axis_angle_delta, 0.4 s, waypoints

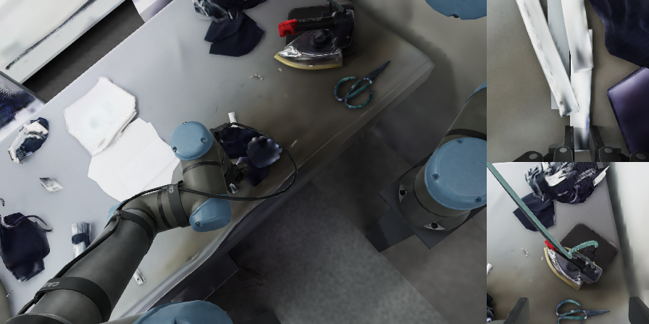R 374 -373 428, 48 -2 -88, -2 -100 2, 88. L 319 42 14, 0 0 -100, -14 -99 0, 17. Camera -1 -1 864, 39 -2 -92, -56 -80 -22

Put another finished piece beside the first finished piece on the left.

left position: -1.0 -0.2 0.0; rotation: 0.75 -0.09 -0.66 0.2; gripper: 0.0
